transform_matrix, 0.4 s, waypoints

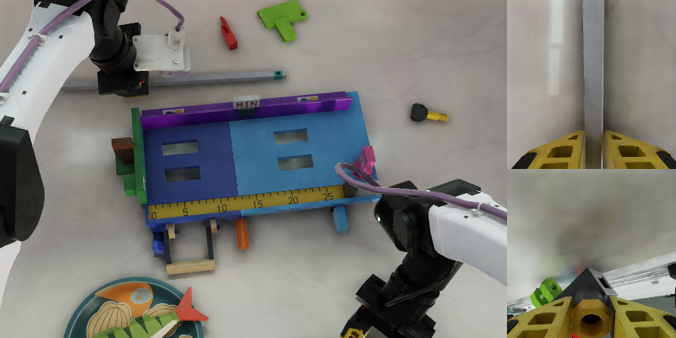R 107 -174 34, -54 40 -74, -66 -75 8, 22. L 526 130 20, 16 -23 -96, -99 -7 -15, 11. Camera 3 2 859, 40 -5 -91, -3 -100 4
right matrix: 0.524 -0.659 -0.540 0.107 -0.532 -0.748 0.396 -0.174 -0.665 0.080 -0.743 0.034; gripper: 0.022
left matrix: 0.032 -0.986 0.163 0.526 -0.972 -0.069 -0.226 0.130 0.234 -0.151 -0.960 0.020; gripper: 0.011

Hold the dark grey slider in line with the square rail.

right gripper: 0.000
left matrix: 0.021 -0.979 0.204 0.528 -0.968 -0.070 -0.240 0.128 0.249 -0.193 -0.949 0.062; gripper: 0.000
